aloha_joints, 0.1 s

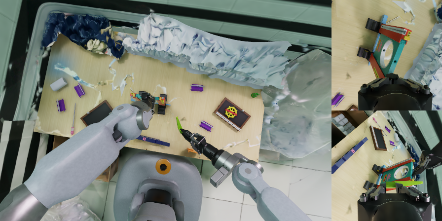R joints -101 -46 40 123 30 18 9, 437 -56 252, 38 75 -54, 60 24 76, 22. L joints 105 75 -58 -98 78 -29 -15, 566 89 238, 39 -13 -91, 88 34 33, 0. Camera 473 15 987, 6 2 -100, 15 -99 -1
[1.825, 1.307, -1.006, -1.719, 1.370, -0.504, -0.261, 0.00, -1.771, -0.807, 0.702, 2.149, 0.531, 0.320, 0.157, 0.21]

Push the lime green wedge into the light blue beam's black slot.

[1.835, 1.300, -1.010, -1.722, 1.373, -0.506, -0.256, 0.00, -1.771, -0.807, 0.702, 2.149, 0.531, 0.320, 0.157, 0.00]
